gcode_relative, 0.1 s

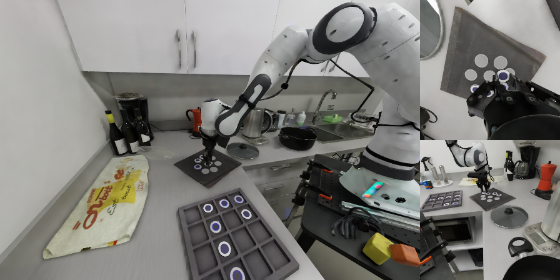R 631 159 52, 0 -2 -100, -25 97 -2, 35. Camera 299 654 498, 49 -74 -46, -83 -56 2

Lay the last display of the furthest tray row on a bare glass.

G91 G1 X9.0 Y-20.4 Z-1.1 A0.0 B0.0 C0.0 S0.1
